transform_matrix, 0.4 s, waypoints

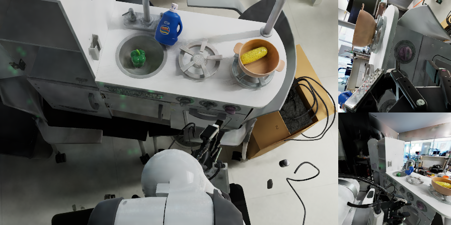R 518 -223 230, 76 -61 -23, -39 -14 -91, 50. Camera 231 -27 1268, 33 -4 -94, -13 -99 0
matrix: -0.524 -0.385 0.759 0.518 -0.781 -0.137 -0.609 -0.223 0.339 -0.913 -0.229 0.230; gripper: 0.050

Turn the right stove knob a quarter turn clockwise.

done
